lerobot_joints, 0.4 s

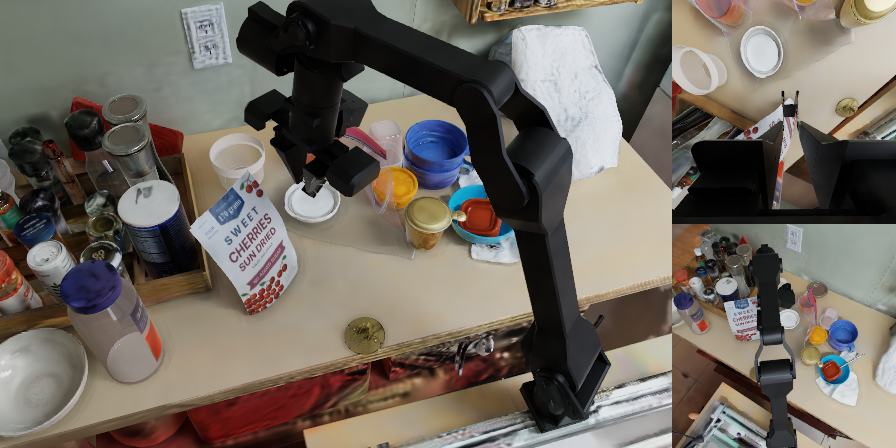R joints 36 117 117 -85 -6 93, 315 256 179, 2 14 -99, -83 -55 -9, 16. Camera -194 347 712, 62 -16 -77, -25 -97 0
{"j1.pos": 36.5, "j2.pos": 116.5, "j3.pos": 117.4, "j4.pos": -85.2, "j5.pos": -5.6, "j6.pos": 93.2, "grip.pos": 19}

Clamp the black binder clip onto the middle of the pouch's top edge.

{"j1.pos": 45.0, "j2.pos": 121.4, "j3.pos": 131.6, "j4.pos": -80.2, "j5.pos": -20.7, "j6.pos": 92.5, "grip.pos": 15}
